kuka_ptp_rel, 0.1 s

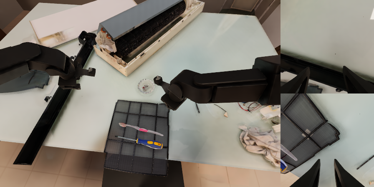R joints -61 32 102 -110 -69 -39 68, 441 -106 95, 1 1 -100, 70 -72 0, 25. L joints 53 -53 -73 87 34 -45 -55, 544 305 116, 22 1 -98, -97 -5 -22, 60. Torso joints 20. Base. Camera 216 27 582, 50 0 -87, 0 -100 0

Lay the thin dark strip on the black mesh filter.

R: PTP_REL {A1 0.00, A2 1.42, A3 -1.40, A4 0.94, A5 -1.00, A6 -0.56, A7 -0.29}
R: GRIP(26.7)
L: GRIP(60.1)
